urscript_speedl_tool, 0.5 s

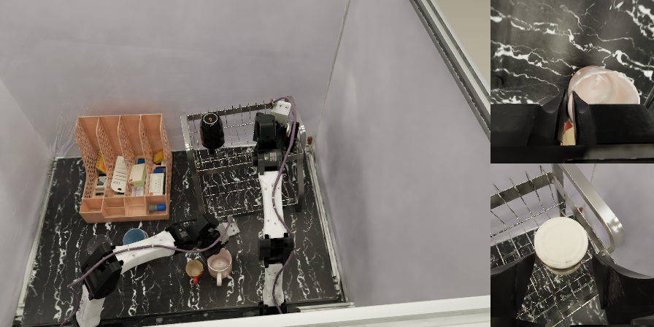R 112 1014 830, 32 39 86, 94 -2 -34, 83. L -97 1331 554, 55 80 23, 41 -1 -91, 7. Camera 1419, 0 82 57, 100 0 0

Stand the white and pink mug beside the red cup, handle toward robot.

speedl(in_tool([0.001, 0.000, 0.036, -0.01, 0.00, 0.00]), a=5) # right
rq_move(19) # right
speedl(in_tool([-0.008, 0.000, 0.011, 0.00, 0.00, 0.00]), a=5) # left
rq_move(255) # left
